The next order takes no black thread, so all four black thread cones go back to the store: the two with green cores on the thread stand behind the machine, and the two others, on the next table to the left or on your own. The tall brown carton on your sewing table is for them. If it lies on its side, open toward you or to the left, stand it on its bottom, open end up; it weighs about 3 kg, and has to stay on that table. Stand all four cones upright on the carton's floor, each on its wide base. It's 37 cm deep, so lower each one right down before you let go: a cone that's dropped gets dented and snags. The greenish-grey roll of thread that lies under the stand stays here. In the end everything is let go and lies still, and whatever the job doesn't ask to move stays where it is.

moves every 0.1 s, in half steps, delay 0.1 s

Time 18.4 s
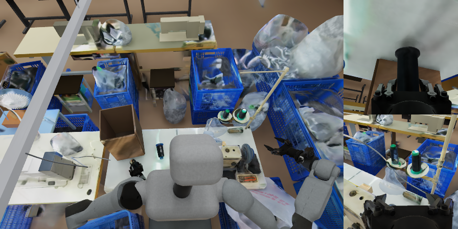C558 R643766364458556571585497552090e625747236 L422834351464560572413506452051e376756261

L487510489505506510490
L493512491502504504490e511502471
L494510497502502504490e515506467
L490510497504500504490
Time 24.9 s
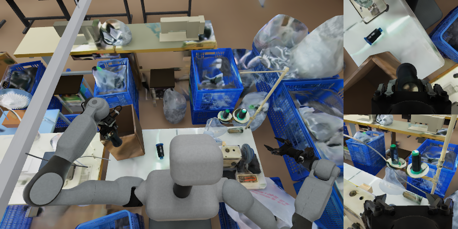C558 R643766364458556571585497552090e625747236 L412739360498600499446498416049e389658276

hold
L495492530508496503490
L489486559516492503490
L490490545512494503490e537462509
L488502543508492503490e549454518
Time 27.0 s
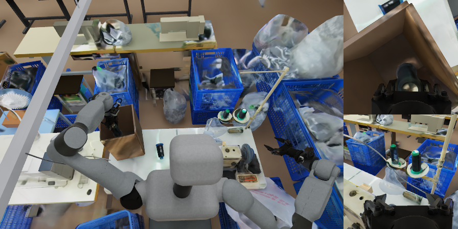C558 R643766364458556571585497552090e625747236 L400771391496600496465495406049e398657314

L495562506498498500490
L492574499494498499490
L494552499
L496550500e483528517
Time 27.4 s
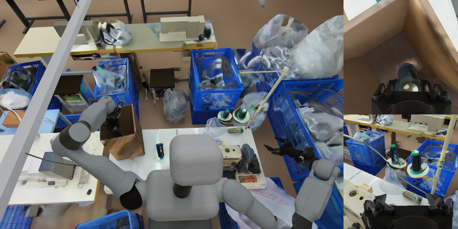C558 R643766364458556571585497552090e625747236 L398784391496600493466493406049e396663321

L498562500e480534518
L501574492
L501552494
L501552494
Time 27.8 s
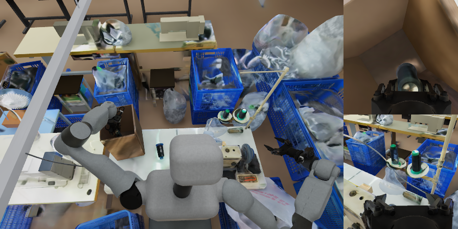C558 R643766364458556571585497552090e625747236 L398795391496600494466493406049e394668325

L498564496
L499574490
L499550494
L498550496
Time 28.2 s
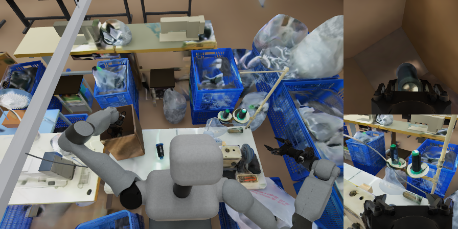C558 R643766364458556571585497552090e625747236 L397808390496600494466493406049e393674330

L498562500e486542519
L497574492e486548523
L500552496
L500544498
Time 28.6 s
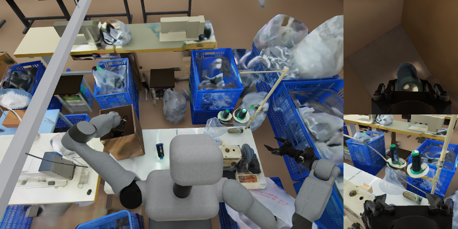C558 R643766364458556571585497552090e625747236 L397820389496600494466493406049e392681334

L498546500
L496546496
L498538498
L500530500
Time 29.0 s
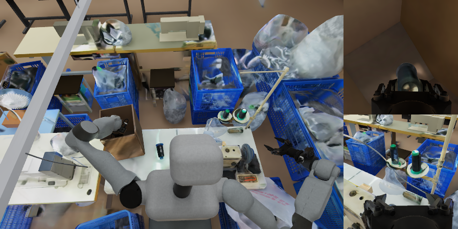C558 R643766364458556571585497552090e625747236 L397829389497600494466493406049e392686337

L500524500
L500512502
L500510502
L500510502
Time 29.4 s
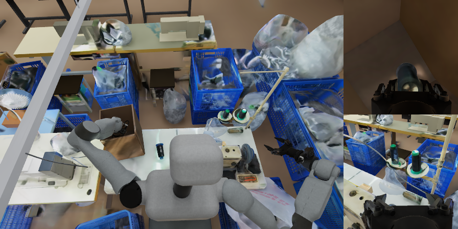C558 R643766364458556571585497552090e625747236 L397833388497600494466493406049e392689339

L498512500
L500510502
L500510502
L500510502
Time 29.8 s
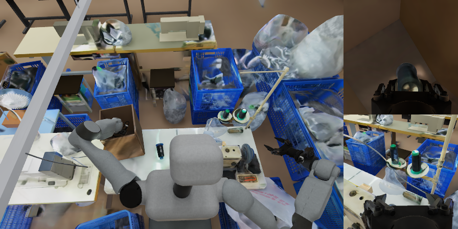C558 R643766364458556571585497552090e625747236 L397836388497600494466493406049e392690340

L500510502
L500504502
Le492506495
hold
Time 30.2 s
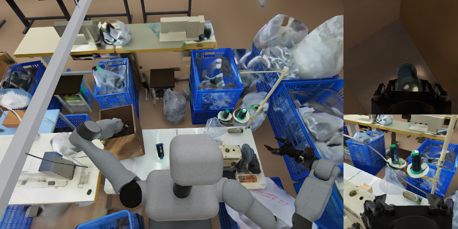C558 R643766364458556571585497552090e625747236 L396836388496600493466493406049e392691341

hold
hold
hold
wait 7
L500504500500500500518
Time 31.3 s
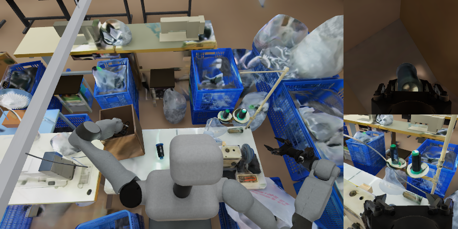C558 R643766364458556571585497552090e625747236 L396836389496600494466493406049e392691340

L500504500500500500518
L500502500500500500515
hold
hold
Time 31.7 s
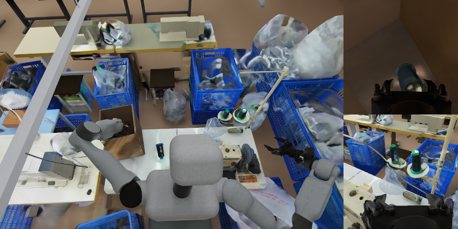C558 R643766364458556571585497552090e625747236 L396837388496600494466493406065e392691340

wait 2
L502470502
L502440504
Re503464486 L504454504
Re506452482 L504456500
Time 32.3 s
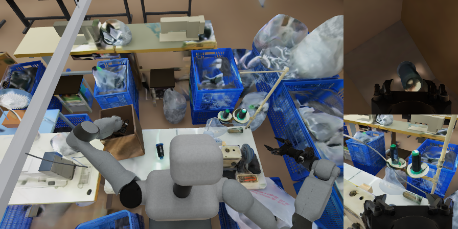C558 R643766364458555572585497552090e625747236 L397830390496600494466493406065e391687337

R500508496 L503442494
L504428504
Re503460488 L502452500e488480471
Re505450486 L502452500e486484471
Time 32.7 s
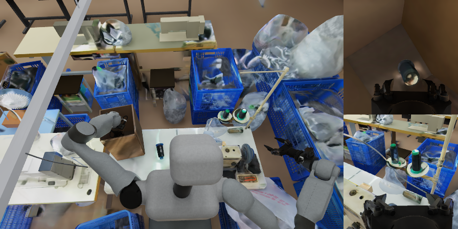C558 R643766364458556572585497552090e626742234 L397818390496600494466493406065e391681333

R500504496 L504438498
L507426509
R500496502 L506450505
R500496502e503462492 L504450500500498496500
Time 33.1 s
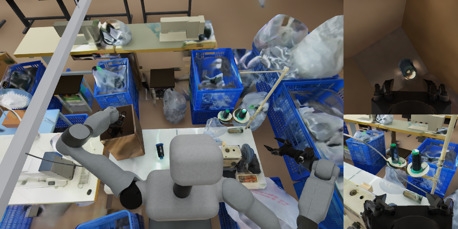C558 R643767363458556571585497552090e626737233 L397806391496600494466493406065e389676327

Re503460492 L506438499501496494500
R500506498 L506428505502494496500
L504452500
L506452501503494494509e489492469
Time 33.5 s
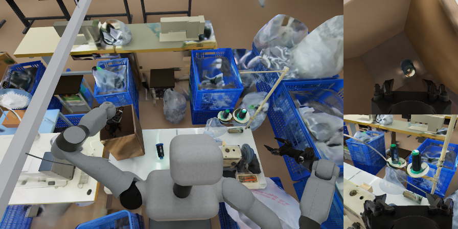C558 R643767363458556571585497552090e626733232 L398794392499600495469495405065e388672321

Re502472496 L510438499503492492509e483494460
Re502470496 L512426505505490490506
L510448505505492492500
L508450503505490492508
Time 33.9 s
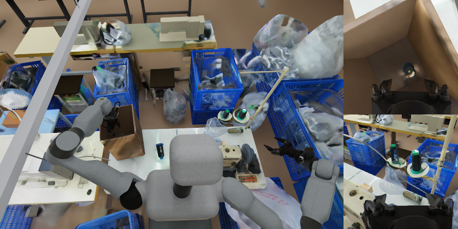C558 R643767363458556571585497552090e627730232 L400782392505600497474498403073e386670314

L512440497503486488508
L514430499505486486506
Re500476498 L508450501505490490500
Re500474496 L517456487505488490507
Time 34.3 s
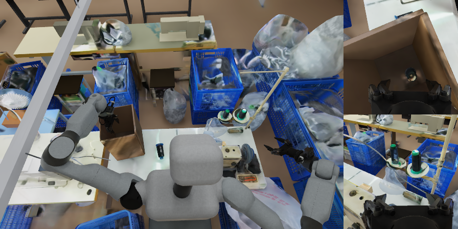C558 R643766364458556572585497552090e627730232 L403770392512599500483503401081e384668307

R500504496 L528452472503482488506e498482450
L535446467505482486500e499480442
L520464478503490492500
L527484466503490492500
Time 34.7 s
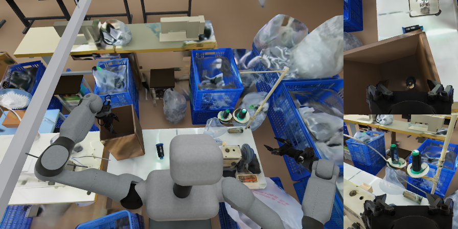C558 R643767364458556571585497552090e627727231 L408759388520598506495507400086e383666297

L539492447501486490500
Re500480498 L548490438503488488500
Re500478498 L532494459503492492500e500494452
L534500457501492492500e504494454
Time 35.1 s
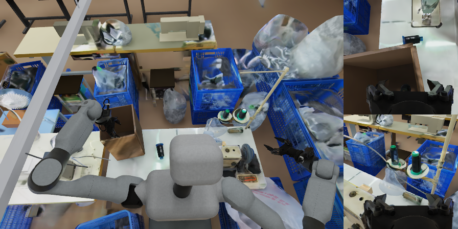C558 R643766364458556572585497552090e627726231 L415757379526596510505509401086e381668285

L537504445501490494500
L546508436501490492500
L534506453501492494500
R495504508502502500500 L538514459501490490500
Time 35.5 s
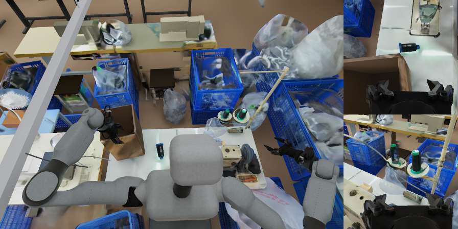C558 R643767363458556571585497552090e627725231 L422757369529595513513510401086e380669275

R489510515502504500500 L546524454503484486500
R485516517502504502500e498498498 L551530444503484486500
R489510511 L535518461501492492500
R485516513502504502500 L534530473501488488500
